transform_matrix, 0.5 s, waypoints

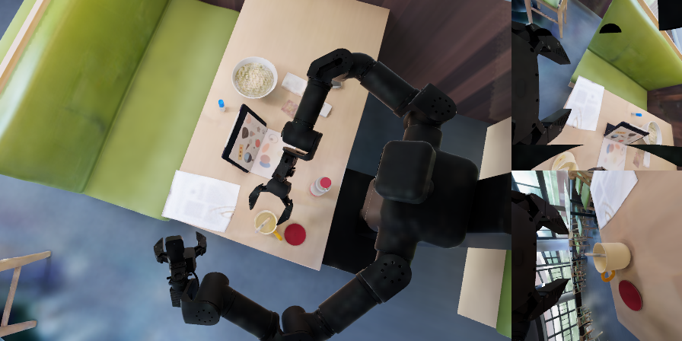R 373 195 178, 14 88 -45, -97 22 12, 108. L 631 337 247, 43 -41 -80, -86 -46 -22, 108. Camera 382 257 1290, 7 -21 -98, -95 -31 0
right matrix: -0.207 -0.968 0.141 0.373 -0.417 0.218 0.882 0.195 -0.885 0.124 -0.449 0.178; gripper: 0.108
left matrix: 0.278 -0.858 0.432 0.631 -0.783 -0.463 -0.415 0.337 0.556 -0.223 -0.801 0.247; gripper: 0.108

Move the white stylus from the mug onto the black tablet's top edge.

right matrix: -0.202 -0.969 0.140 0.375 -0.419 0.215 0.882 0.174 -0.885 0.120 -0.450 0.216; gripper: 0.107
left matrix: 0.278 -0.858 0.433 0.631 -0.783 -0.463 -0.415 0.336 0.556 -0.223 -0.801 0.247
